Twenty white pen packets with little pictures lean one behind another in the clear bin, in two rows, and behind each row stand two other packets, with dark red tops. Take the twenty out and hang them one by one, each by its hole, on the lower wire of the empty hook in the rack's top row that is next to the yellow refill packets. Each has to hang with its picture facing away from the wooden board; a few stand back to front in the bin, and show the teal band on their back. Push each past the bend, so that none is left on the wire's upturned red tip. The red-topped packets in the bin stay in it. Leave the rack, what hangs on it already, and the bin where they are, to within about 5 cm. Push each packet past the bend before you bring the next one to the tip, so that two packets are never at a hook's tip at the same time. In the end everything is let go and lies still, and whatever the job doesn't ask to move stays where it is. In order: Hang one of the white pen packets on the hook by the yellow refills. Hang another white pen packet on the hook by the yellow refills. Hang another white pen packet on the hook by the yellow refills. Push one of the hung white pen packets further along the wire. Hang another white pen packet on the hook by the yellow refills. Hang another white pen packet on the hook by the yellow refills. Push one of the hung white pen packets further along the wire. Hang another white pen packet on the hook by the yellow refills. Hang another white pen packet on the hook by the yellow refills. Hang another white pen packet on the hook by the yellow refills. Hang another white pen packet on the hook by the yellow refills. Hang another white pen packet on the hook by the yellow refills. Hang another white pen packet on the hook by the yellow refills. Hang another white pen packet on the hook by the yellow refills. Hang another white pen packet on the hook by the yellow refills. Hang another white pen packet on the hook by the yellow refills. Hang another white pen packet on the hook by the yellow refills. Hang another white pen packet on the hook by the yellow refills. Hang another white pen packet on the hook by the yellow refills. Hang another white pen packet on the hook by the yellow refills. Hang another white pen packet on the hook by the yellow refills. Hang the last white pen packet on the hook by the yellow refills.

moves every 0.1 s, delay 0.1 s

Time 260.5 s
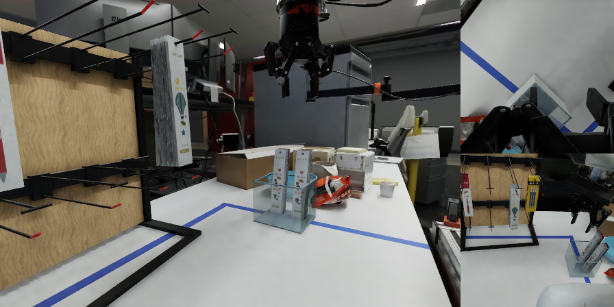C508 R535491372500599489400499491053e614395294

R494515543498522499500
R493513538498520499500
R492514539497521500500
R490514540497522500500
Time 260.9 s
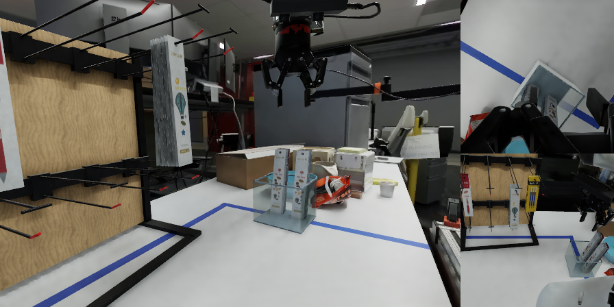C508 R535495385499599488400500509053e606392302

R490512536497521501500
R490516537497521501500
R489519539496522501500
R490518534497520501500
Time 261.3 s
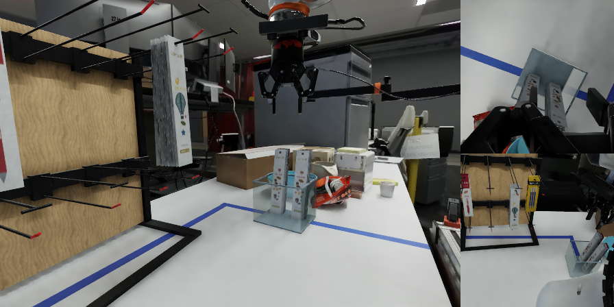C508 R534498395497599487403500525053e599391309

R492524533497521501500
R493528530497522501500
R494529526497521502500
R495528520497517501500
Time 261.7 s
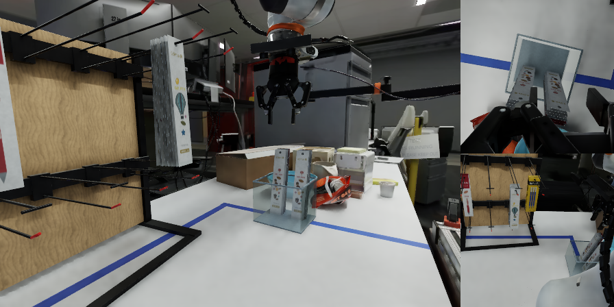C508 R533505405494599486409500542053e591392318

R496525514498514501500
R495521509498511501500
R495517505499509501500
R496513503499508502500
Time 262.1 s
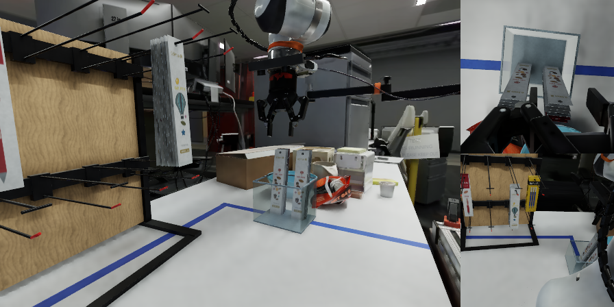C508 R533513410492599485415501552053e586393324

R496510502499508502500
R497509502499507502500
R497509501499507501500
R497510501499507501500
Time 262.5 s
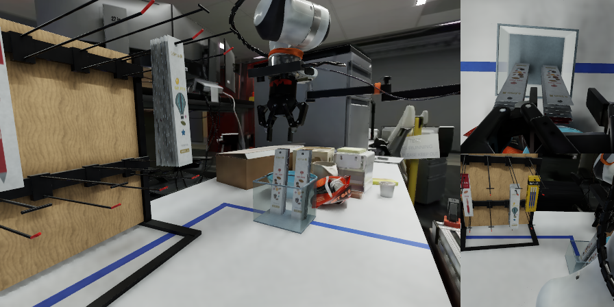C508 R533516411491598485416501555053e585394326

R497508500500506501500
R496505500500505501500
R497503498500505501500
R496501497499505501500
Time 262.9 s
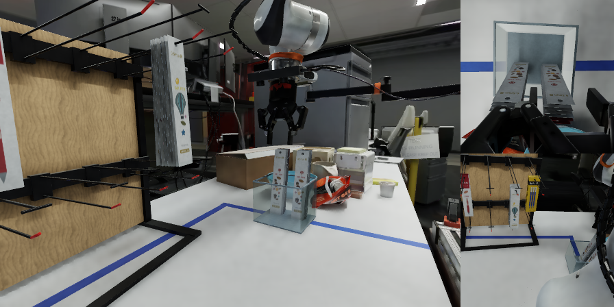C508 R533518412491598485417501556053e584394327

R496500497499504501500
R496500497499504502500
R497500497500503501500
R498501498
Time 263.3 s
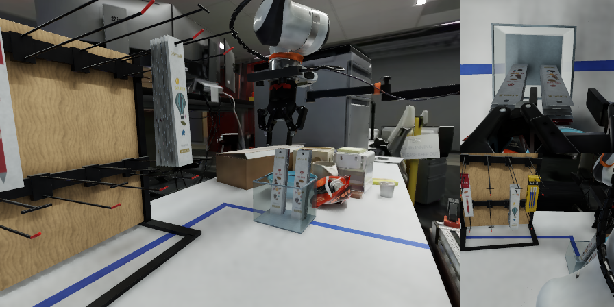C508 R533518412490598485419500558053e584394327

R499501498
R500501497
R500501497
R500501497
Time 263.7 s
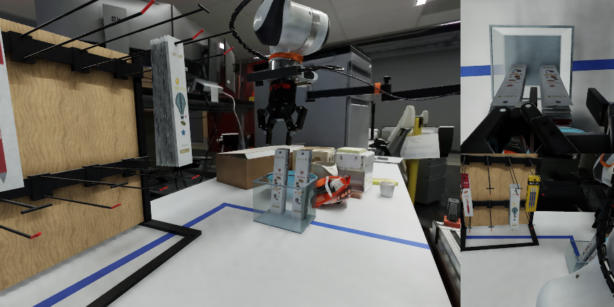C508 R532518412489598485420500560053e584394327

R500500497
R500499498
R500499498
R500498499
